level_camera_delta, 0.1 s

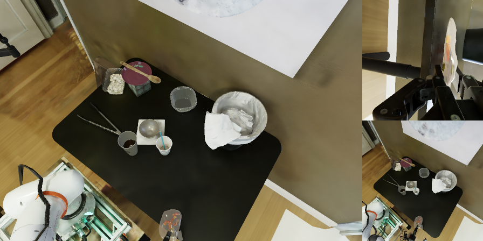R -31 1264 33, 38 40 83, 17 -92 36, 19. Camera 1291, 2 88 47, 100 -2 0

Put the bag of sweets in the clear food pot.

R495476502498501501481
